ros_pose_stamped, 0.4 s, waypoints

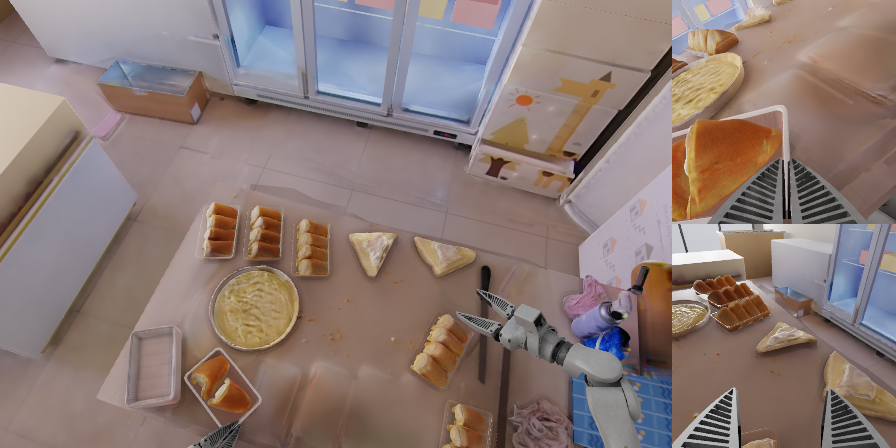R 447 -331 190, 62 61 -50, 70 -71 0, 80. L 150 312 31, 69 -43 -58, -68 -66 -32, 3. Camera 72 35 1294, 49 1 -87, 1 -100 0
right_pose: {position: {x: 0.4471, y: -0.3307, z: 0.1904}, orientation: {x: -0.801, y: -0.330, z: -0.463, w: 0.190}}
right_gripper: {position: 0.0797}
left_pose: {position: {x: 0.1496, y: 0.3117, z: 0.0308}, orientation: {x: 0.789, y: -0.411, z: 0.456, w: 0.037}}
left_gripper: {position: 0.0031}

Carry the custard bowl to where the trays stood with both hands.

right_pose: {position: {x: 0.4469, y: -0.3305, z: 0.1901}, orientation: {x: -0.801, y: -0.330, z: -0.463, w: 0.190}}
right_gripper: {position: 0.0808}
left_pose: {position: {x: 0.1492, y: 0.3117, z: 0.0309}, orientation: {x: 0.789, y: -0.411, z: 0.455, w: 0.037}}
left_gripper: {position: 0.0155}
